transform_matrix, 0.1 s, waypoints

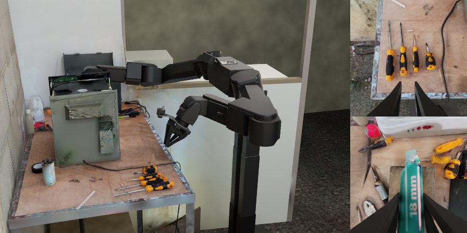R 776 -474 111, 52 -3 -85, -7 -100 -1, 32. L 479 305 157, 57 -2 -82, -3 -100 0, 19. Base. Camera 848 1682 783, -26 -90 -34, -96 28 0
right matrix: 0.851 -0.067 0.521 0.776 -0.060 -0.998 -0.030 -0.474 0.522 -0.005 -0.853 0.111; gripper: 0.032
left matrix: 0.823 -0.030 0.568 0.479 -0.024 -1.000 -0.018 0.305 0.568 0.001 -0.823 0.157; gripper: 0.019
base: 0.000 0.000 0.000

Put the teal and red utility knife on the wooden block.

right matrix: 0.853 -0.068 0.518 0.776 -0.060 -0.998 -0.031 -0.475 0.519 -0.005 -0.855 0.100; gripper: 0.000
left matrix: 0.825 -0.020 0.565 0.479 -0.017 -1.000 -0.012 0.305 0.565 0.001 -0.825 0.157; gripper: 0.020
